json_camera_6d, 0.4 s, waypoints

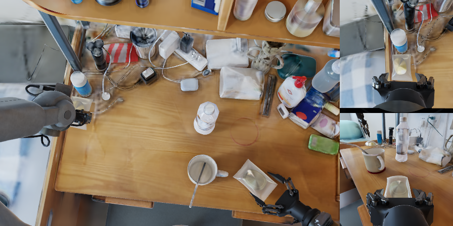R 276 216 1293, -65 -45 60, 67 -71 19, 85. L -292 2 1280, -7 -1 100, 97 21 7, 80. Camera 1330, 0 -26 -97
{"right": {"position": [0.276, 0.216, 1.293], "rotation": [-0.343, -0.535, -0.772, 0.673, -0.713, 0.195], "gripper": 0.085}, "left": {"position": [-0.292, 0.002, 1.280], "rotation": [0.213, -0.977, 0.002, 0.975, 0.212, 0.070], "gripper": 0.080}}

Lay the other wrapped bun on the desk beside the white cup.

{"right": {"position": [0.300, 0.212, 1.217], "rotation": [-0.353, -0.529, -0.772, 0.666, -0.722, 0.189], "gripper": 0.085}, "left": {"position": [-0.293, 0.003, 1.338], "rotation": [0.214, -0.977, -0.006, 0.975, 0.214, 0.069], "gripper": 0.080}}
